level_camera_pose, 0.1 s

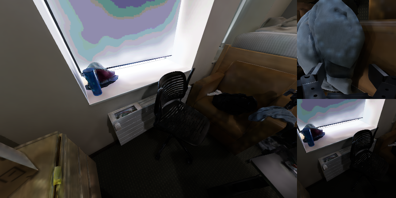R 1185 559 542, -64 64 -43, 53 77 35, 60. Camera 488, 1 65 76, 100 -2 0
R796640385436564457553577535060

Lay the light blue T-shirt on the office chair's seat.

R793639384436564458553577535060
